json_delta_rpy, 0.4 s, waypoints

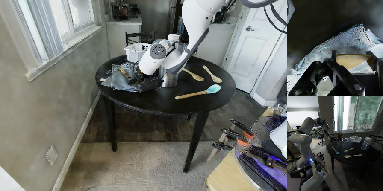R 716 222 41, 65 -9 -75, 13 99 -1, 60. Camera 79 650 462, 65 -51 -56, -61 -79 2

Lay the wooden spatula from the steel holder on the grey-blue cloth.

{"arm": {"position": {"x": -3.7, "y": 7.5, "z": 2.8}, "rotation": {"roll": 0.8, "pitch": 0.1, "yaw": 2.1}, "grip": 0.23}}
